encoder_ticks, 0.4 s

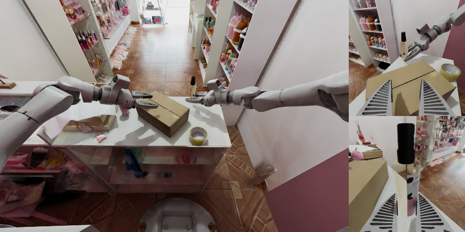R joints 31 -37 -135 -62 94 24 25, 718 -69 72, 52 72 -45, 81 -59 0, 48. L joints 35 56 19 -98 -34 22 -52, 594 137 150, 39 -77 -50, -90 -44 -3, 71. Base. Head 0 48. Camera 61 27 624, 67 0 -74, 1 -100 0
2396,1622,518,1338,3119,2321,2336,48,2444,2690,2259,933,1665,2302,1455,71,0,0,2048,2048,2591

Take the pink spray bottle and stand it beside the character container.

2396,1621,518,1338,3119,2321,2336,38,2255,2638,2360,939,1685,2475,1439,72,0,0,2048,2048,2590
